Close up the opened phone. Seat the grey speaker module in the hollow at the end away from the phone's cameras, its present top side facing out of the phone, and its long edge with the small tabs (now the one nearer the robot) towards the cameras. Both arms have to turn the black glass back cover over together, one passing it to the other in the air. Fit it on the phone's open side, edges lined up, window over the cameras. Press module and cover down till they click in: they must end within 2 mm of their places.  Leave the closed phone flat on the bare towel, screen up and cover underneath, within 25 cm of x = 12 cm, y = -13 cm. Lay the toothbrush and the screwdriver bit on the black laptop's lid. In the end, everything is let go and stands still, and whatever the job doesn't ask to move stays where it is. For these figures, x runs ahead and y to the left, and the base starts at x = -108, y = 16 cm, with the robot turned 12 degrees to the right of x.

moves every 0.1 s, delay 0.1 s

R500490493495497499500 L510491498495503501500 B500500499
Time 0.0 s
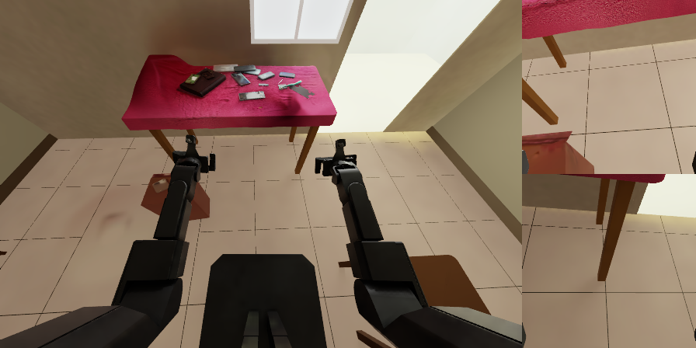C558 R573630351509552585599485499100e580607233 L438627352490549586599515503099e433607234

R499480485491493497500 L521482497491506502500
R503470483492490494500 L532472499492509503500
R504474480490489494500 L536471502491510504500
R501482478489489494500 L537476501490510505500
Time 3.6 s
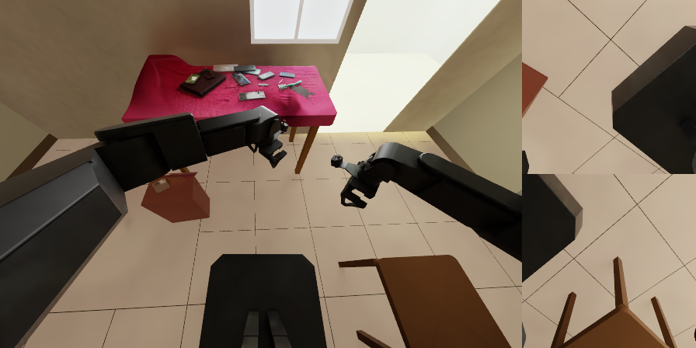C558 R574617305499600500562500579100e633558252 L504619340501600499571499429099e435555305

hold
B505500499
B510500498
B515499497
B519499497
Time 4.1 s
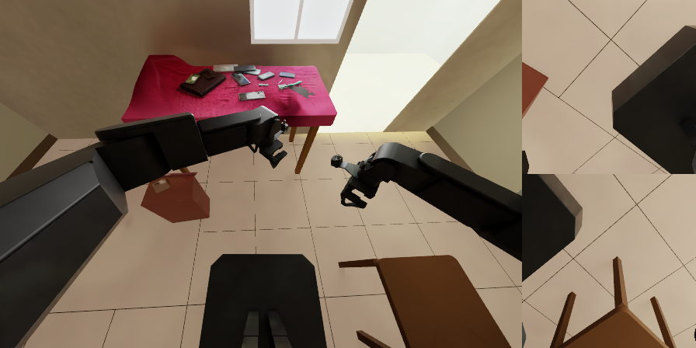C558 R574617305499600500561500579100e633558253 L504619341501600499571499429099e436555306

B520499497
B521499497
B521499497
B521499497
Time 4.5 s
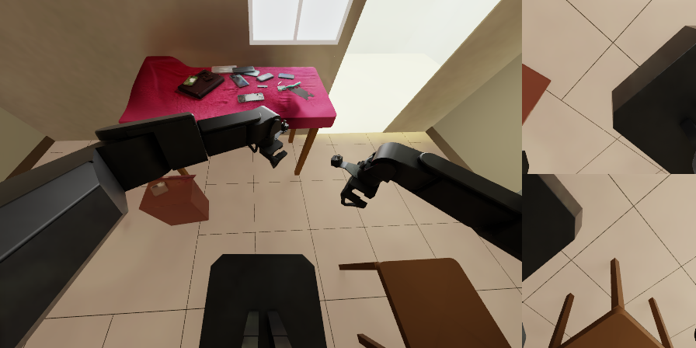C558 R574619306499600500562500579100e633561254 L505621342501600500570499429099e436558307

B520499497
B520498496
B520498496
B520498496
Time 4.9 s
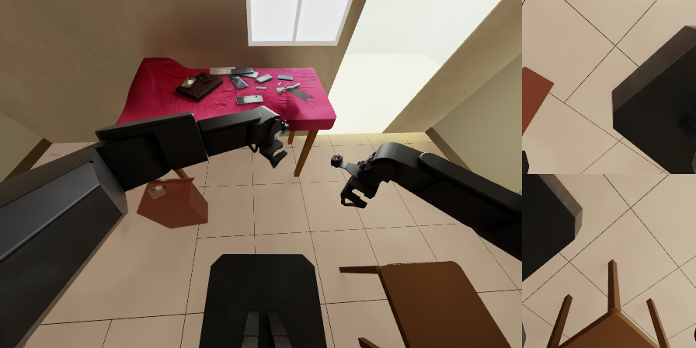C557 R576616310499600500561500579100e635557258 L506618345501600500571499430099e437554310

B521498496
B521498497
B521498497
B521498497
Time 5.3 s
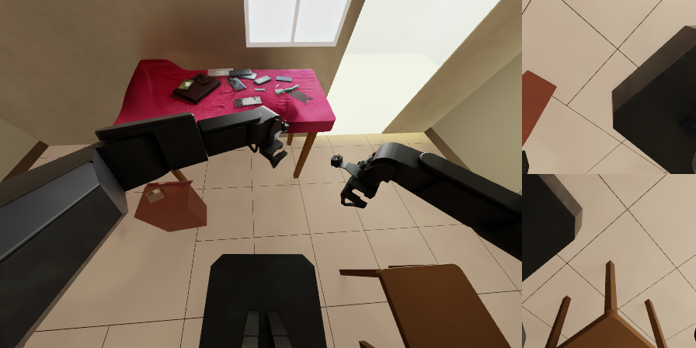C558 R575615307499600500563500578100e634557254 L506618344501600499570499428099e437554310

B521498497
B520498497
B520498496
B520498496
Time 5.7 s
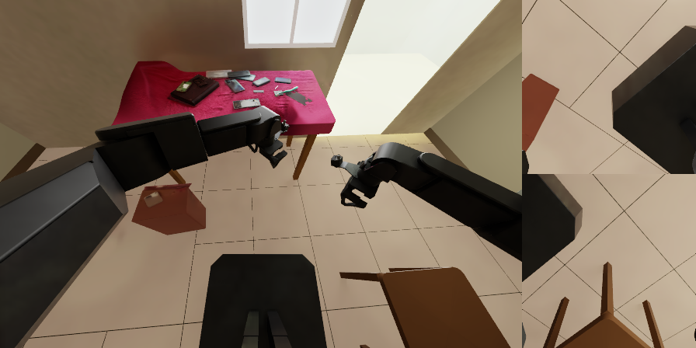C558 R576616303499600500561500579100e636558251 L507619338501600500571499430099e438555303

B520498496
B521498496
B521498497
B521498497
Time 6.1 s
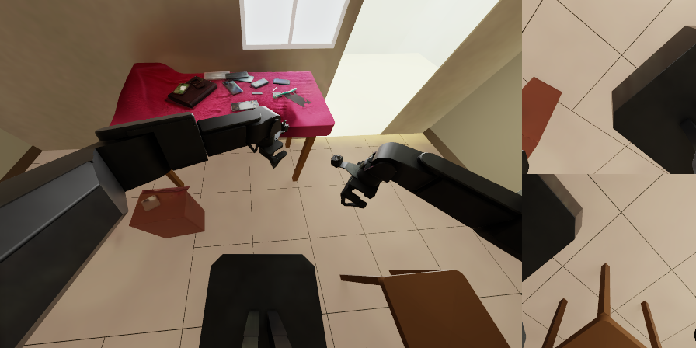C559 R576617304499600500562500579100e635559251 L507619339501600500570499429099e437556305

B521498497
B521498497
B520498496
B520498496
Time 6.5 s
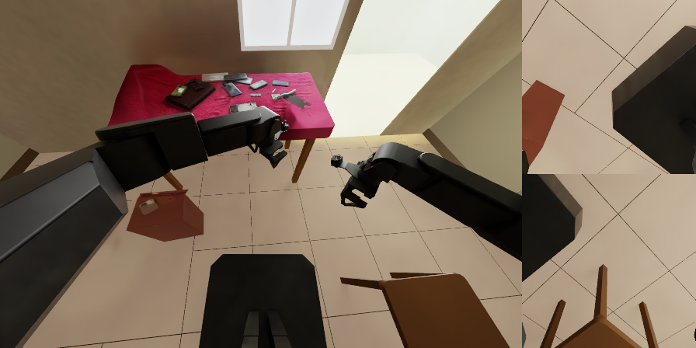C558 R572617305499600500564500577100e629558251 L503619342501600499569499427099e433555309

B520498497
B520498497
B521498497
B521498496
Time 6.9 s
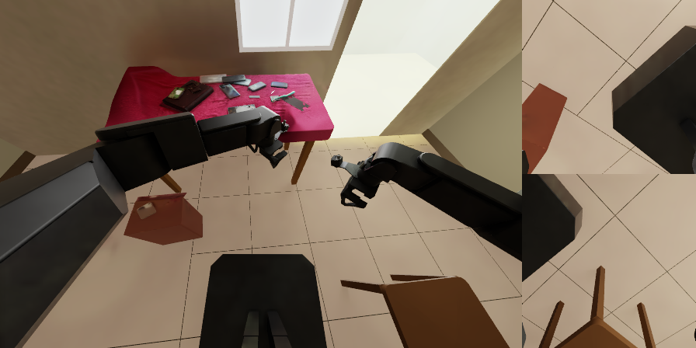C558 R574612308499600500562500578100e633553255 L505614343501600500570499429099e436550309

B521498496
B521498496
B521498497
B521498497
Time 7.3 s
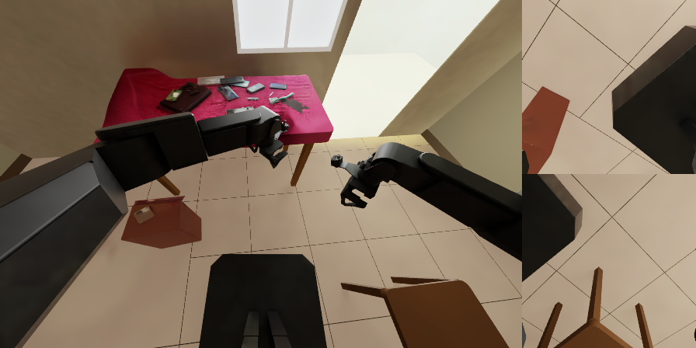C558 R575616306499600500562500579100e634558253 L506619342501600500570499429099e436555307

B520498496
B520498496
B520498496
B520498497
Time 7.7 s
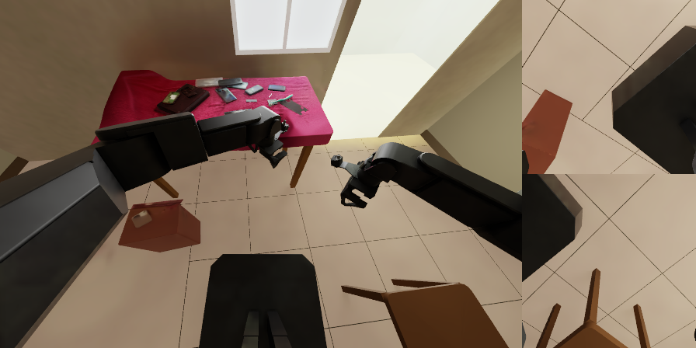C558 R573612303499600500561500579100e633553251 L504614338501600500571499430099e435550303

B521498497
B521498497
B521498497
B521498496
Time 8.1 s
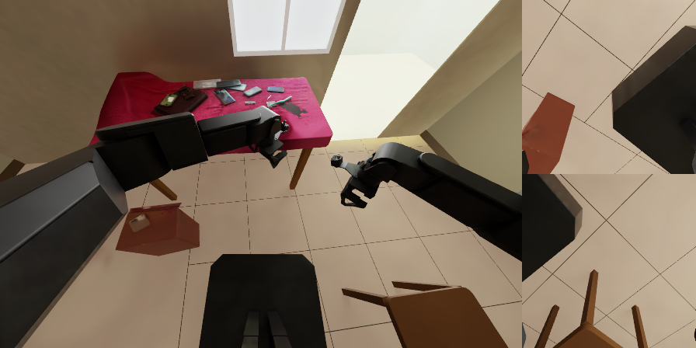C558 R576615306499600500561500579100e636556253 L507617341501600500571499429099e438553306

B521498496
B520499496
B520499497
B520498497
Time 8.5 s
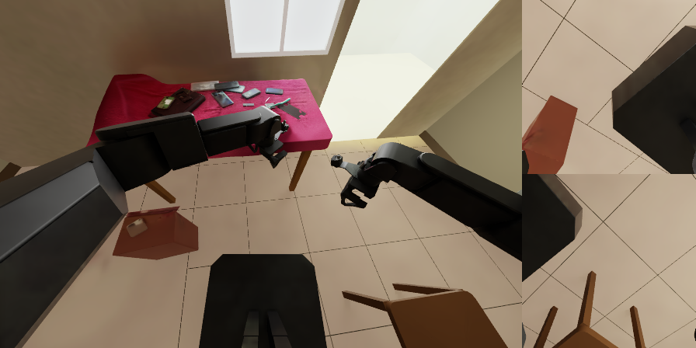C559 R575615303499600500562500578100e634556250 L506617339501600500570499429099e437553304

B521498497
B521498496
B521498496
B521498497
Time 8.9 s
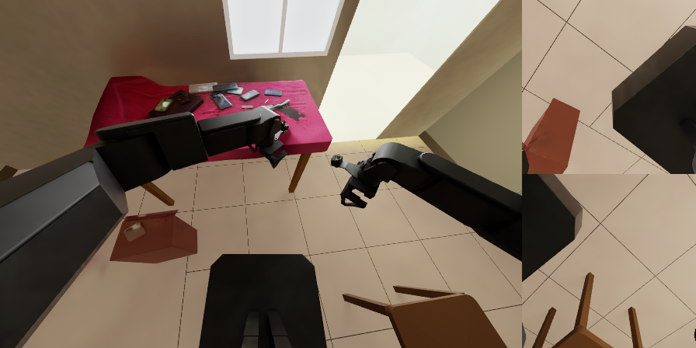C558 R577616305499600500563500578100e636557251 L509618341501600499570499428099e439554307

B521498497
B520498497
B520498496
B520498496
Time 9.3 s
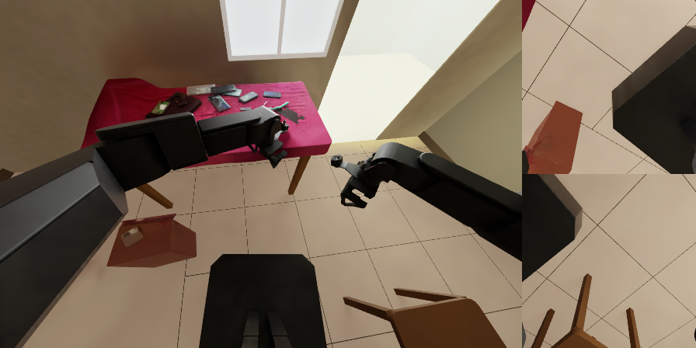C558 R574616305499600500562500578100e633558252 L505618341501600500570499429099e436555307

B521498496
B521498497
B521498497
B521498497
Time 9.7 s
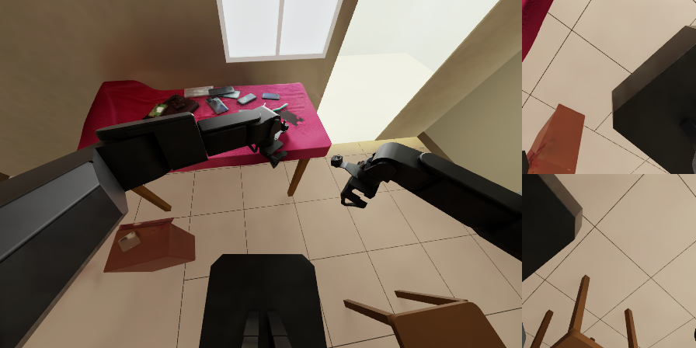C558 R578621304499600500562500579100e637562252 L509623340501600500571499429099e440559305

B521498496
B521498496
B520498496
B520499497
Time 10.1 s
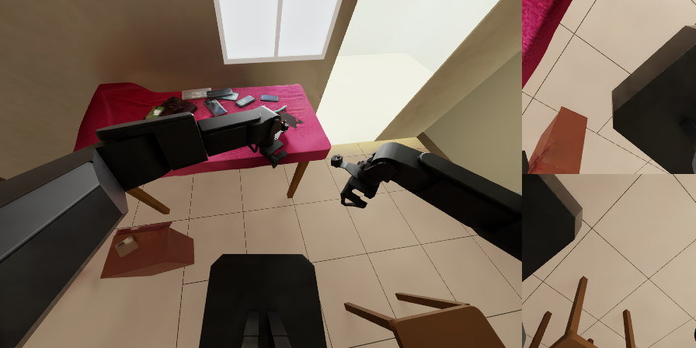C559 R577615302499600500562500579100e636557249 L508617338501600500570499429099e439554303

B520499497
B521499497
B521498497
B521498496
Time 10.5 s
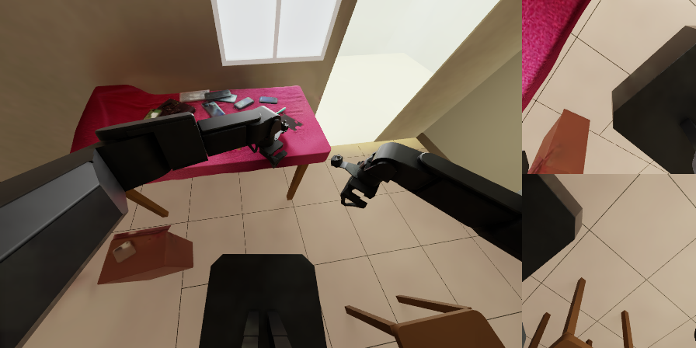C559 R570614303499600500561500579100e630555251 L501616338501600500571499430099e432552303

B521498496
B521498496
B521498497
B520498497
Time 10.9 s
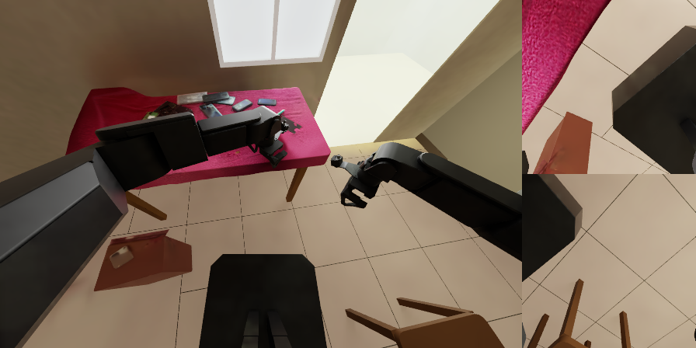C558 R575616304499600500562500579100e634558251 L506619340501600500570499429099e437555305

B520498497
B520498497
B520498496
B521498496
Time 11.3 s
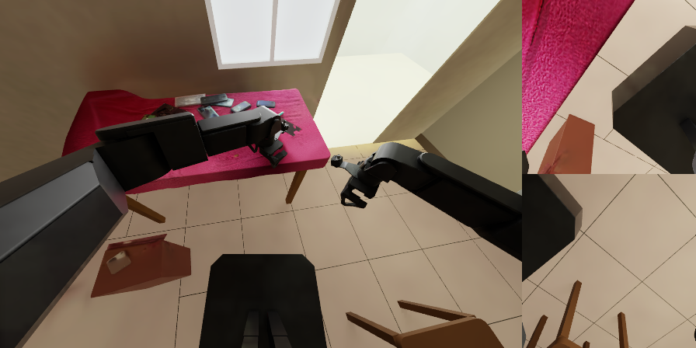C558 R575617305499600500562500578100e634558252 L506619340501600500570499429099e437555306

B521498496
B521498497
B521498497
B521498497
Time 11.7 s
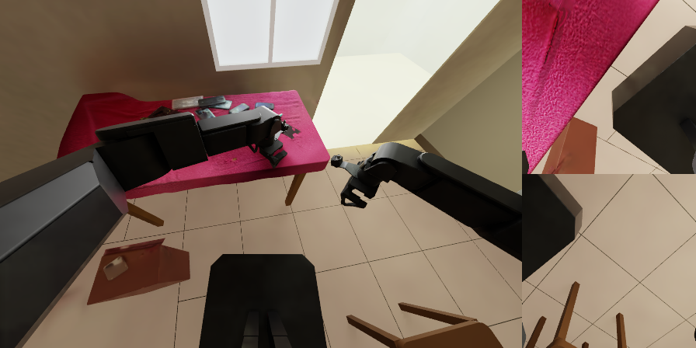C558 R575617306499600500562500578100e634559253 L506620341501600500570499429099e437556307

B521498496
B521498496
B521499497
B521499497
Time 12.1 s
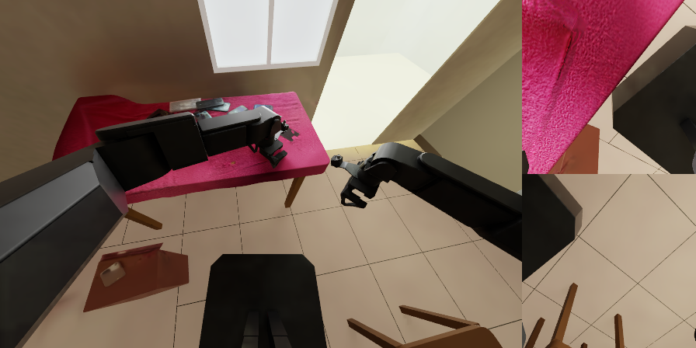C558 R575616305499600500561500579100e635557252 L506618340501600500571499429099e437554305

B520499497
B520498497
B520498496
B521498496
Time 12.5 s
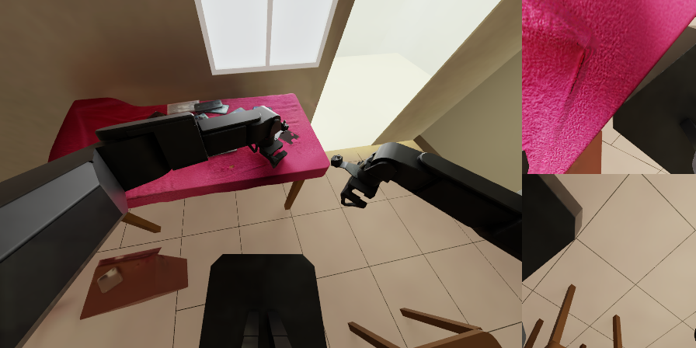C559 R574617304499600500561500579100e633558251 L505619339501600500571499429099e436555304

B521498496
B521498496
B521498497
B521498497
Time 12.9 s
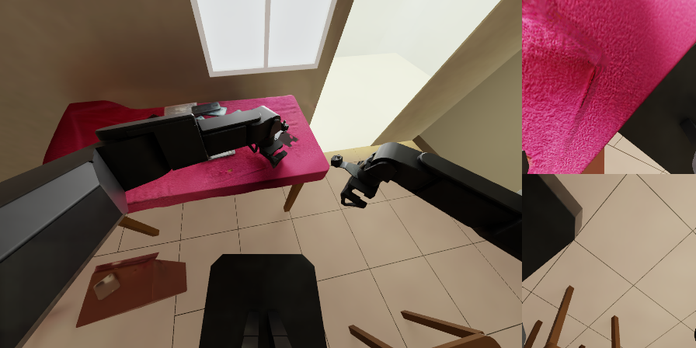C558 R575616307499600500562500579100e634557254 L506618342501600500570499429099e437554308

B521498497
B521498496
B521498496
B520498496
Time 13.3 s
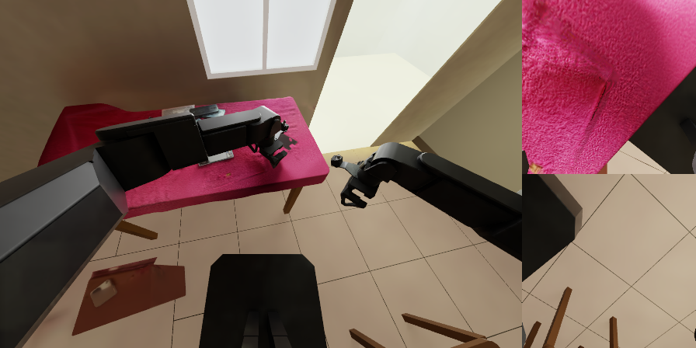C558 R574617300499600500562500579100e633558248 L505619336501600500570499429099e436555301

B520498497
B520499497
B521499497
B521499497
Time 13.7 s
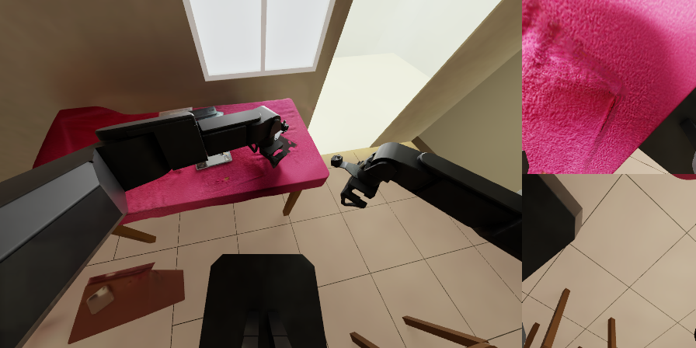C558 R575616306499600500562500579100e634558254 L505619342501600500571499429099e436555307

B521498496
B521498496
B521498497
B521498497
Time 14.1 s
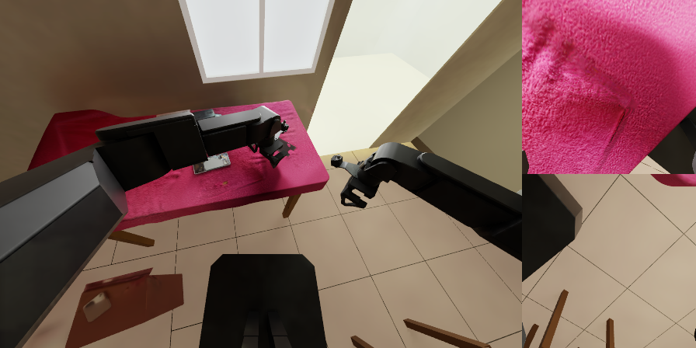C558 R575618305499600500562500578100e634559253 L506620341501600500570499429099e436556307

B521498497
B521498496
B521498496
B520498496
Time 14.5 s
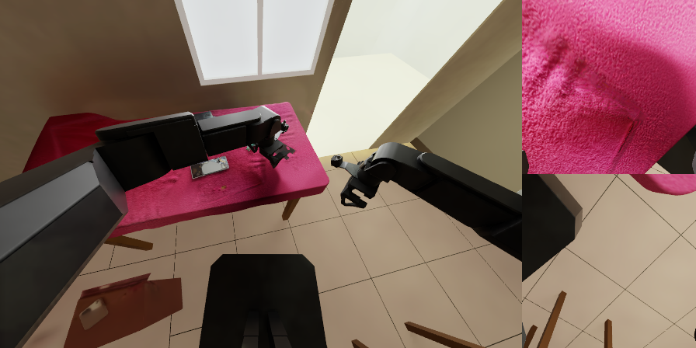C558 R576616304499600500562500578100e635558251 L507619340501600500570499429099e438555305

B520498497
B520499497
B521499497
B521499496
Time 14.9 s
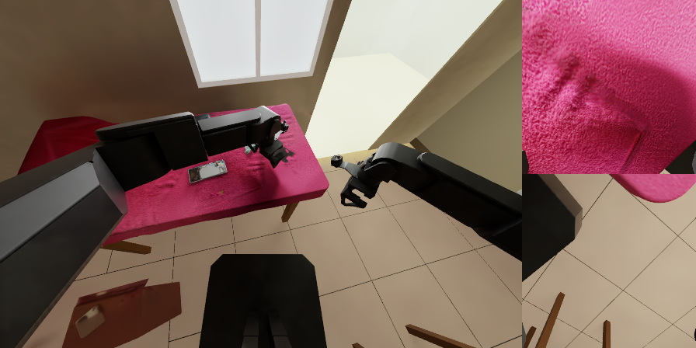C558 R572614303499600500562500578100e631556250 L503617339501600500570499429099e434553305

B521498496
B521498497
B521498497
B521498497
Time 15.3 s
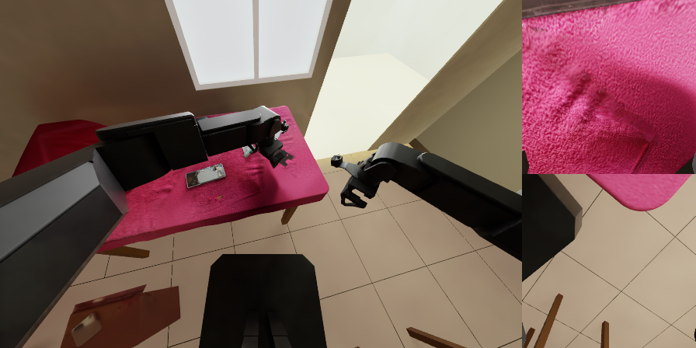C558 R574614308499600500562500579100e633556255 L505616344501600500570499429099e436553309

B521498496
B521498496
B521498496
B520498497
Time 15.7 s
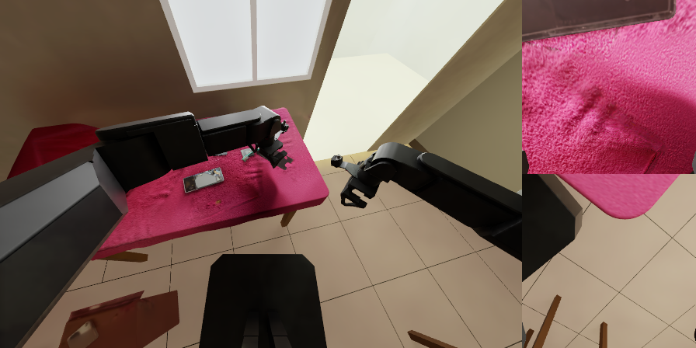C558 R575617306499600500561500579100e634558253 L505619341501600500571499429099e437555306

B520499497
B520499497
B516499497
B511499498
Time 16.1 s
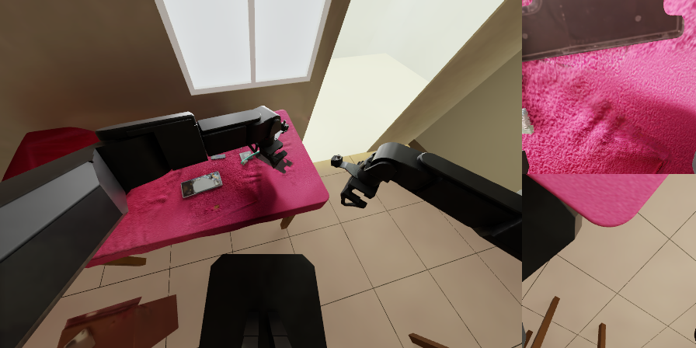C559 R571616305499600500563500578100e630557251 L503618341501600499570499428099e433554307

B507499499
hold
hold
hold
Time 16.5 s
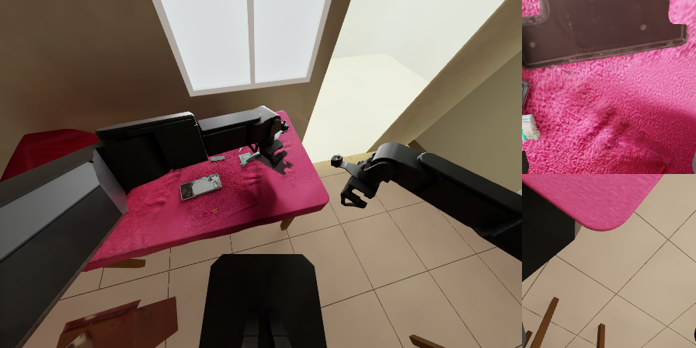C558 R575619304499600500562500578100e634560251 L506621340501600500570499429099e438556306

hold
L500494511500500500488
L500487523500500500488
L500484534501498500478
L502483538501498500484e518469515
L501489535500498500478e521469514
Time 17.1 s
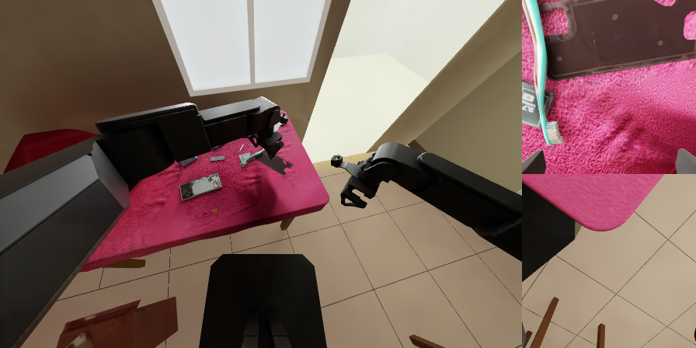C558 R575619304499600500562500578100e634560251 L507617348503600497570495429070e441552308

L495490539503499504486
L497496523500498501493
L499499518500497501491
L501499518500499500491e518486505
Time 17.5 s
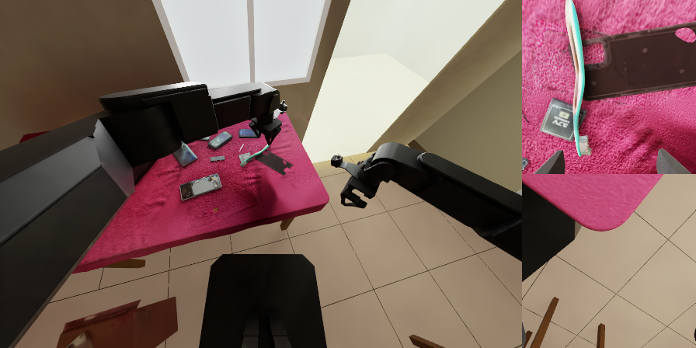C558 R575619304499600500562500578100e634560251 L506616359500600499571499429051e448544312

L502496521500499500495e521483506
L497494520502499503500
L498501513
L500506507
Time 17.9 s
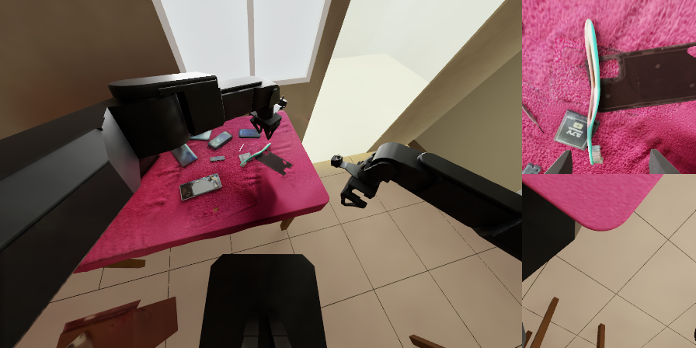C558 R575619304499600500562500578100e634560251 L506615365501600499571499430046e453541313

L501507506
L501506505
L501506505e513495501
L501507505e513495501
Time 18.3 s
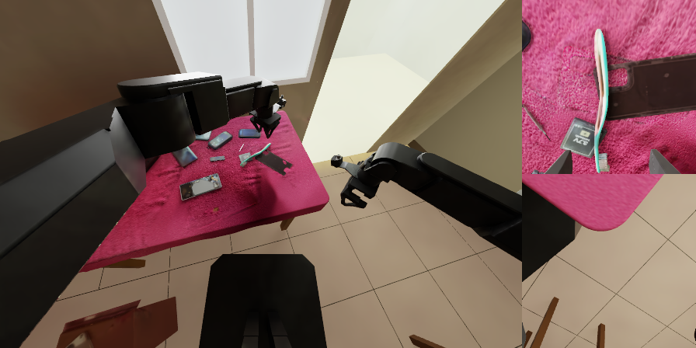C558 R575619304499600500562500578100e634560251 L507618367502600498572497430046e456541313

L499505506
L500499506
L500498503
L501497502
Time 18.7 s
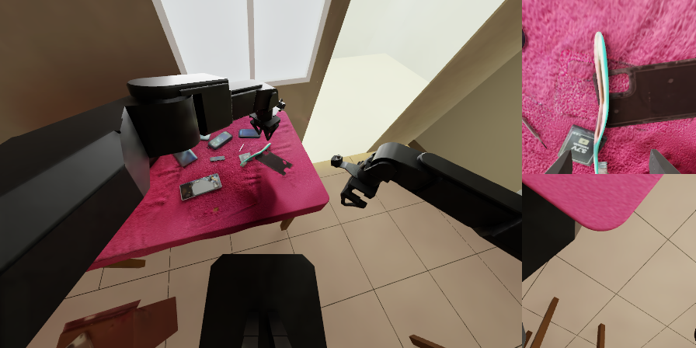C558 R575619304499600500562500578100e634560251 L506620368501600498572498430046e459541313

L501497502
L501497502
L501497502
L501497502
L502498501
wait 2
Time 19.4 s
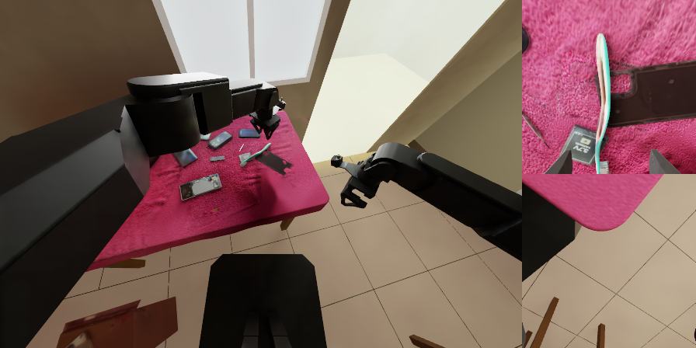C558 R575619304499600500562500578100e634560251 L507619368500600499571499430046e460541313

hold
hold
L498513501
L497526502
L496535500
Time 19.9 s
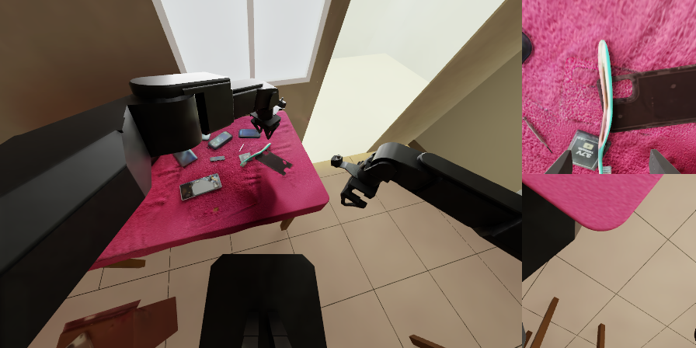C558 R575619304499600500562500578100e634560251 L507621371501600502570500429046e463542312

L495540496498497501500
L494530496498497501500
L494521498499497501500
L495519499
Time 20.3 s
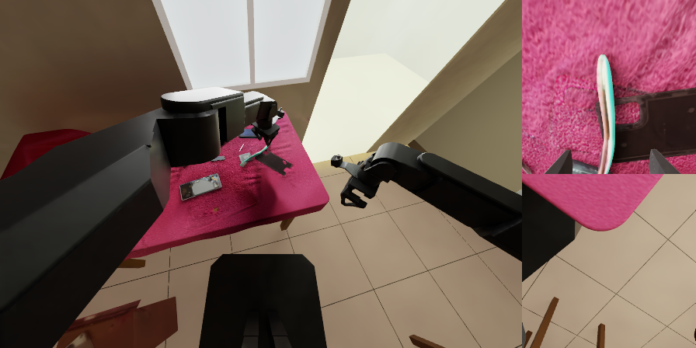C558 R575619304499600500562500578100e634560251 L506631371501600501571500430046e471546310

Re500499500 L497516495e514509495
Re500499500 L497512493e504509497
L498511496
L500512496
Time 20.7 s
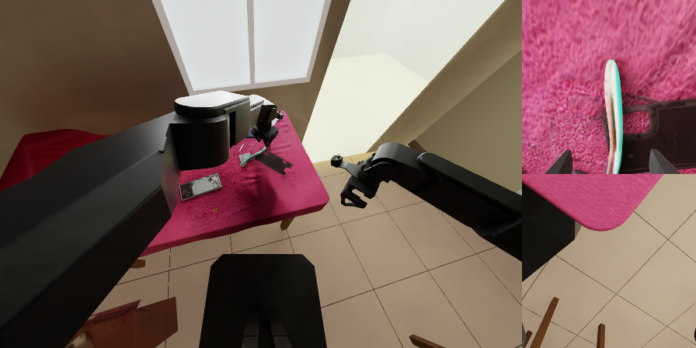C558 R575619304499600500562500578100e634560251 L506634371501600502570501429046e476547309

L499511495498497500500
L497509495e495507500
L495507497e491506501
L498507497
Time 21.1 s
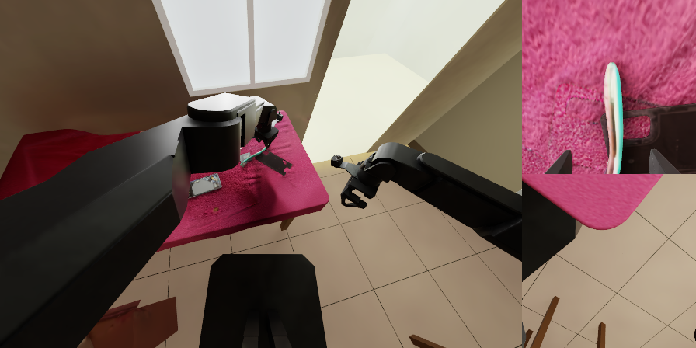C558 R575619304500600500562501578100e634560251 L506635371499600501572501431046e480548308

L500506497
L498506497
L499505497
L499504498
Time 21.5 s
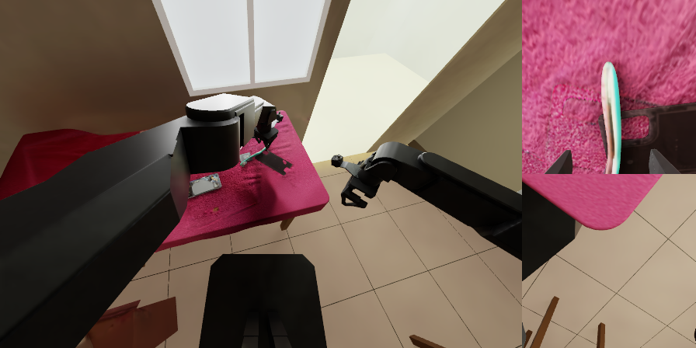C559 R576618306500600500562500579100e635560253 L507635372501600500572500431046e480548310

L499503499
L498502500
L498502500
L500502500
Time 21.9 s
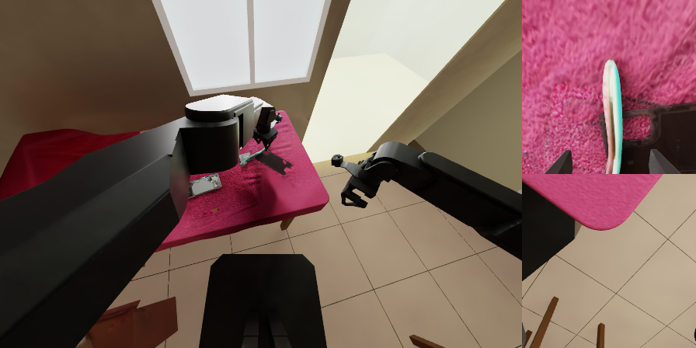C559 R576618306500600500562500579100e635560254 L506636372501600500573500432046e480548310

L502502499
L502502499
L502501499
hold
L502501500
hold
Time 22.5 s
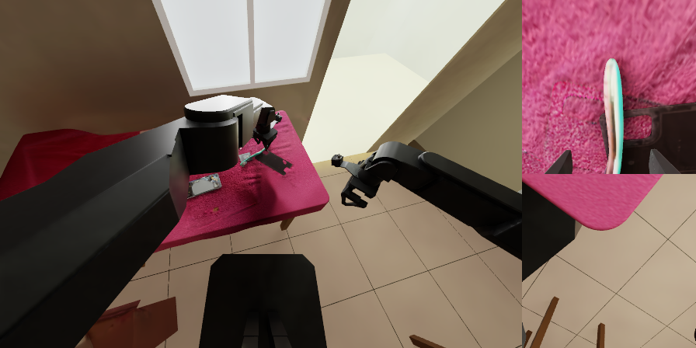C559 R576618306499600500562500579100e635560254 L506636372501600500573499431046e479548310

L499501501
hold
L498501501
Le497502501
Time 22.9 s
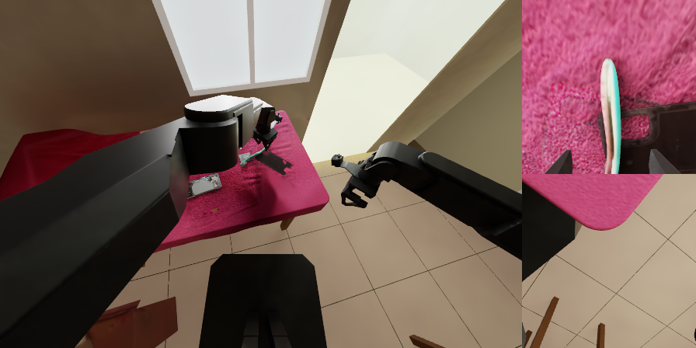C559 R576618306499600500562500579100e635560254 L506636372501600500573499431046e479548310

hold
L508501498499499496500
L500502500
hold
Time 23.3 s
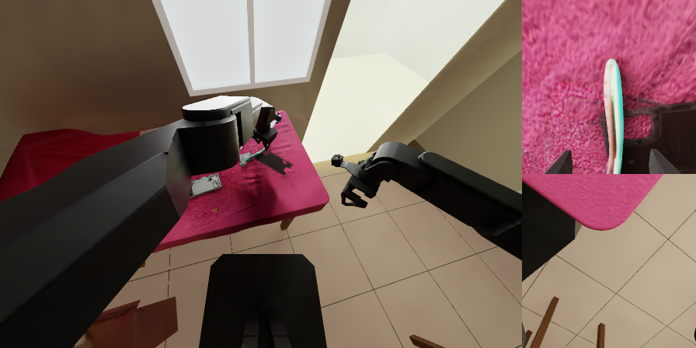C559 R576618306499600500562500579100e635560254 L506636372501600500572499431046e479548310

hold
hold
L501502499
hold
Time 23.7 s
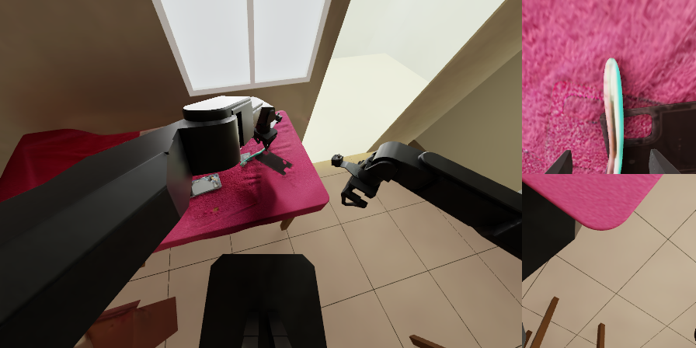C559 R576618306499600500562500579100e635560254 L506636372501600500572500431046e479548310

L500502499
L499502500
hold
L497501501
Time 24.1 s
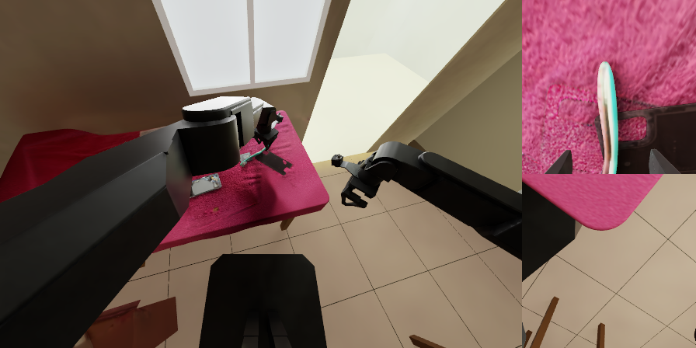C559 R576618306499600500562500579100e635560254 L507636371501600500572499431046e479549310

L497501501
L497502501
L497502501
hold
